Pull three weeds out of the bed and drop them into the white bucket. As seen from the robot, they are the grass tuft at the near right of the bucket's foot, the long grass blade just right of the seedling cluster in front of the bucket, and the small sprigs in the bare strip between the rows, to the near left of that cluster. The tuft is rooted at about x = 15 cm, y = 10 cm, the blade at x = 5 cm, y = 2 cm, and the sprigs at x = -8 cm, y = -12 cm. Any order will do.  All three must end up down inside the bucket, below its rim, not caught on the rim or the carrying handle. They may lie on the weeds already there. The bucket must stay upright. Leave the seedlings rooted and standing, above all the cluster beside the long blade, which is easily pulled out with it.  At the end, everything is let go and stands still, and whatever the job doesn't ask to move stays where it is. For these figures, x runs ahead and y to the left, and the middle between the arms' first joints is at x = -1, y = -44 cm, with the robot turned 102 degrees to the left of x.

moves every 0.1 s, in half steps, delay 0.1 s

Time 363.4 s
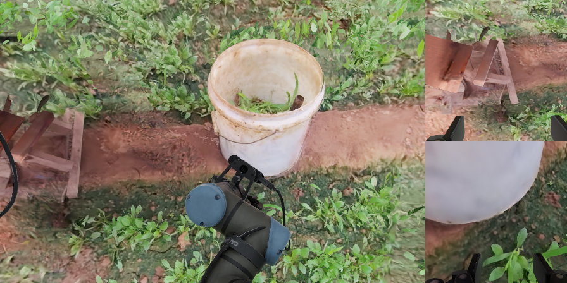C561 R526737342533585542578500438057 L397651331505588547600498493088

R540554473
R519524487
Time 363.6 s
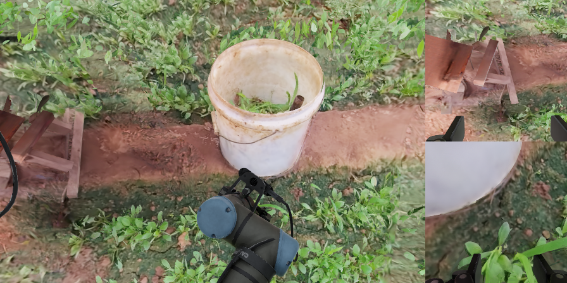C561 R530744339534585541577500436057 L397651331505588547600498493088

R504506496
hold
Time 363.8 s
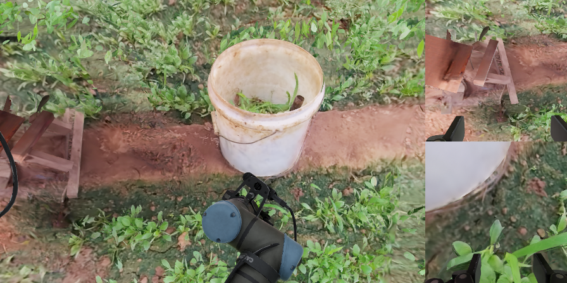C561 R531744339534585541577500436057 L397651331505588547600498493088

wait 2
R504510504
R511528513
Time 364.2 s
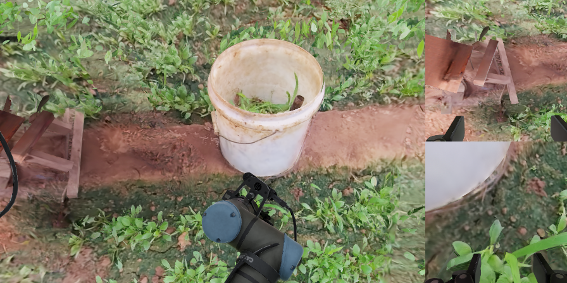C561 R531745339534585541577500436057 L397651331505588547600498493088

R515534517
R511524511
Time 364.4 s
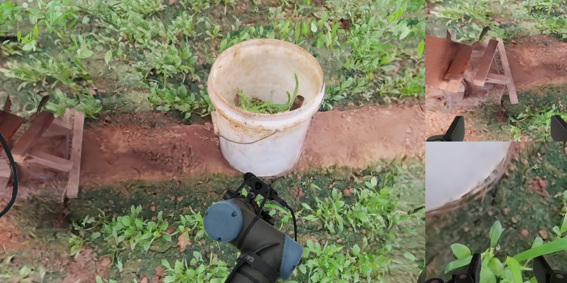C561 R532748341534585541577500436057 L397651331505588547600498493088

R504508502
hold
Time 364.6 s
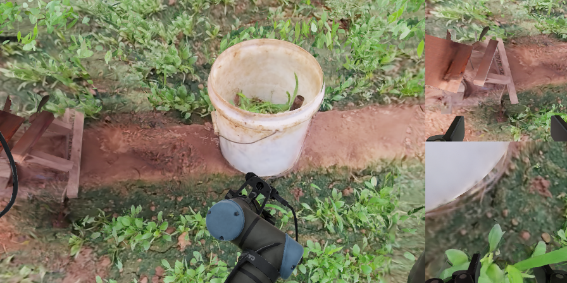C561 R532749341534585541577500436057 L397651331505588547600498493088

hold
hold
R500500500500500500460
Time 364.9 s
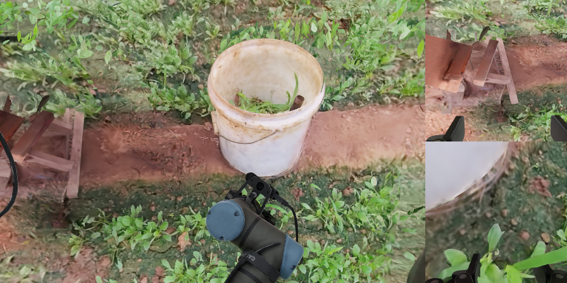C561 R532749341534585540577500436057 L397651331505588547600498493088

R500500500500500500460
R500500500500500500460
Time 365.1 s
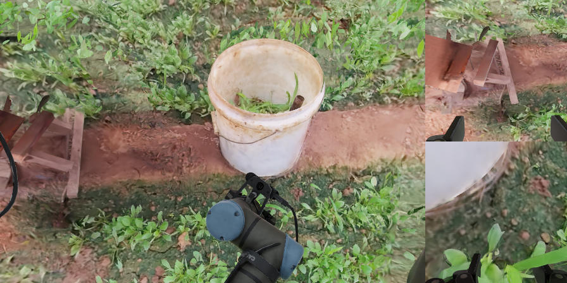C561 R532749341534585540577500436041 L397651331505588547600498493088

R500500500500500500460
R500500500500500500473
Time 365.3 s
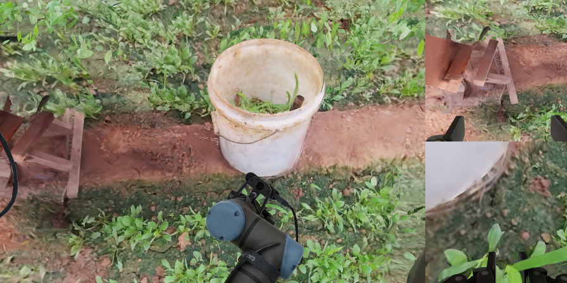C561 R532748341534585541577500436024 L397651331505588547600498493088

R502500500500500500476
R502500500500500500476
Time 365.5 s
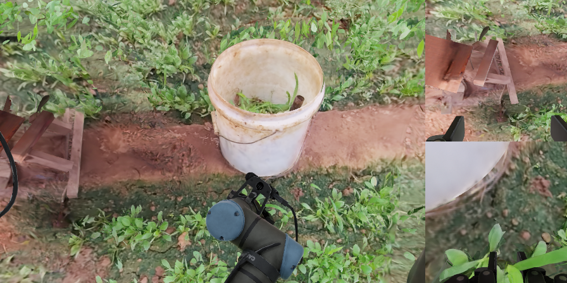C561 R532748341534585541577500436024 L397651331505588547600498493088

R502500500500500500476
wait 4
R500486500
R502474498
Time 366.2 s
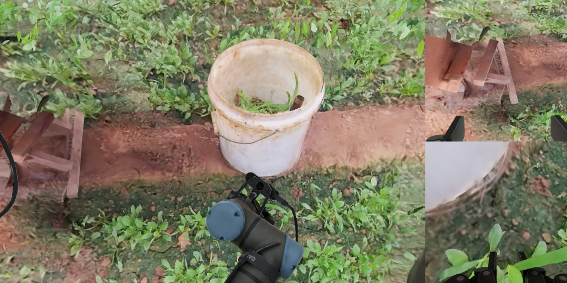C561 R532748341534585541577500436024 L397651331505588547600498493088

R502446496
R500428494
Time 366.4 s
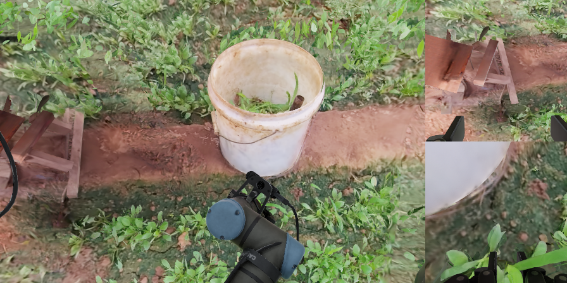C561 R533745340534585540577500436024 L397651331505588547600498493088

R495396488
R497382482500498500490
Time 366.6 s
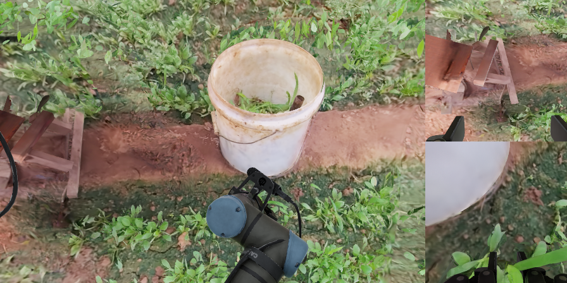C561 R533736340534585540577500436024 L397651331505588547600498493088

R496370476500496502490
R498372474498496502490
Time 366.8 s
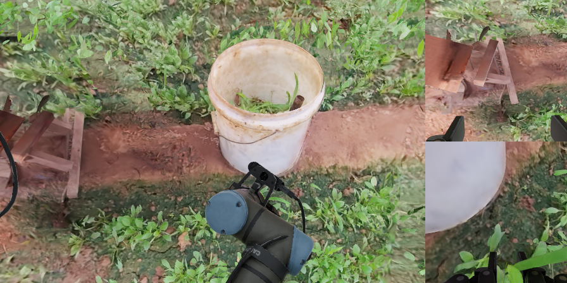C561 R533725337534585541578500437024 L397651331505588547600498493088

R496372476498496502490
R497372480498496502490
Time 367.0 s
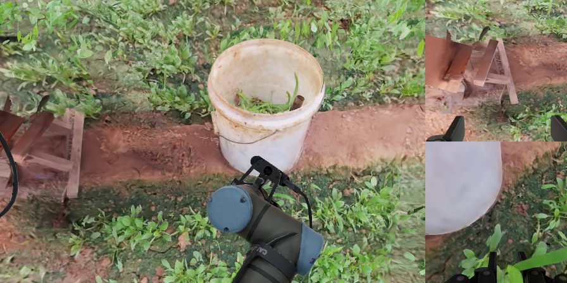C561 R532713335533585540578500438024 L397651331505588547600498493088

R497372486498494502490
R499370492
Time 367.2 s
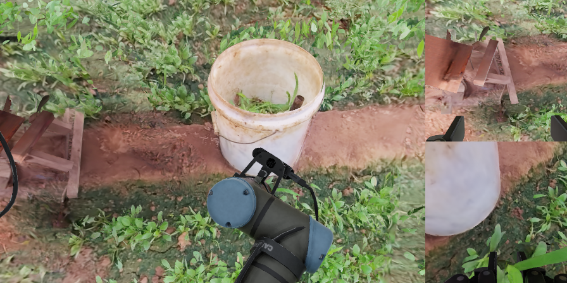C561 R532701334531586540579500439024 L397651331505588547600498493088

R498370506498494502490
R499370518
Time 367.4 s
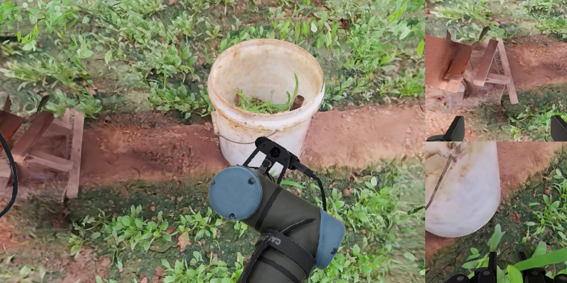C561 R532687334530586541580500441024 L397651331505588547600498493088

R501376536498496502490
R501378546498496502490
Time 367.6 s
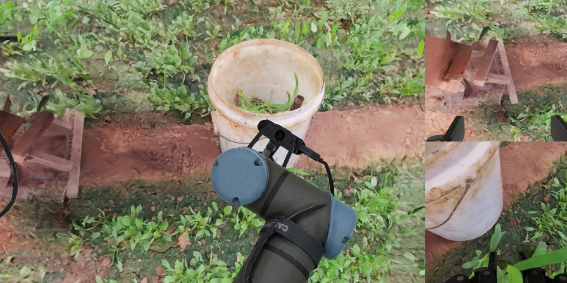C561 R532675337529587540581500441024 L397651331505588547600498493088

R502388560
R503392568498494500490
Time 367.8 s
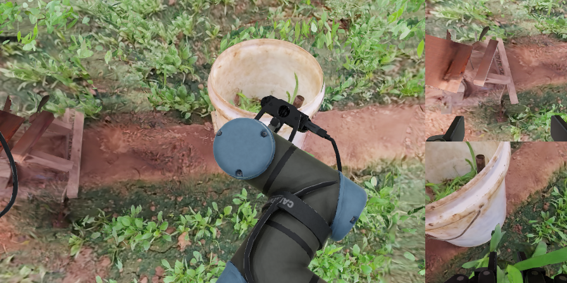C561 R532667341528587540582500442024 L397651331505588547600498493088

R504402580
R502404586498494500490
